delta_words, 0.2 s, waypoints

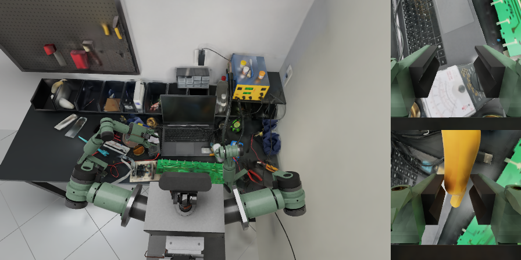R 153 1182 515, 5 92 39, 36 35 -87, 25. L -216 1148 580, 59 80 11, -23 30 -93, 36. Camera 1294, 2 87 50, 100 -2 0

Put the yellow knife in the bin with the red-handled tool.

R left 49 up 21 away 25 tipnear 2 cw 11 tipleft 15 close 25 L right 64 up 17 near 6 tipright 6 open 5
